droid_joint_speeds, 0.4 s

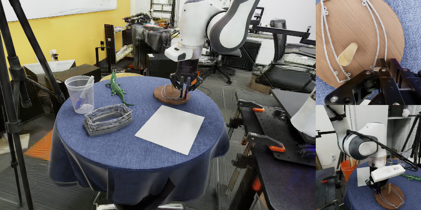R joints -25 20 6 -145 -32 164 -78, 427 -128 28, -1 -10 -99, -100 4 0, 14. Camera 413 556 378, 15 -84 -52, -98 -21 6

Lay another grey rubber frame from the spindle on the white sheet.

[0.01, 0.01, -0.01, 0.01, 0.00, 0.00, 0.00, 0.85]
